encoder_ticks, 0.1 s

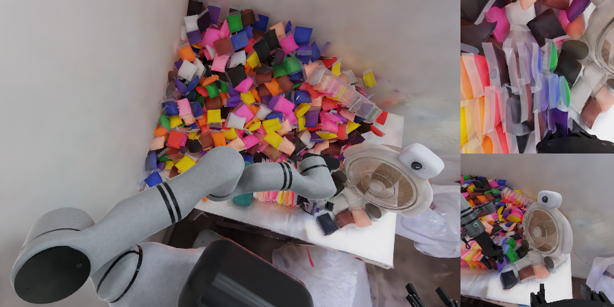R joints -20 100 -23 -100 -91 -106 118, 230 -430 208, 75 28 -60, 37 -93 3, 64. L joints -99 -125 130 24 95 56 -238, 345 -182 52, 8 -37 -93, 7 -93 37, 12. Camera 130 37 796, 31 17 -94, 47 -88 -1
1824,3187,1785,913,1011,842,3393,64,926,625,3521,2319,3129,2684,-655,12

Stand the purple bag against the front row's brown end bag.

1824,3187,1785,913,1011,842,3393,64,923,632,3533,2339,3137,2693,-687,24
